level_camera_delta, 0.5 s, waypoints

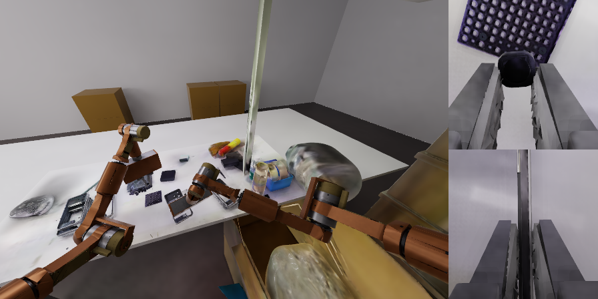R -163 574 397, -29 85 44, 82 -1 57, 4. L -365 526 478, -1 100 -1, 72 1 69, 9. Base. Camera 648, 0 57 82, 100 0 0

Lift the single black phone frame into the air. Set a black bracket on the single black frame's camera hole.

R451485478499486500496 L568483458501501500494
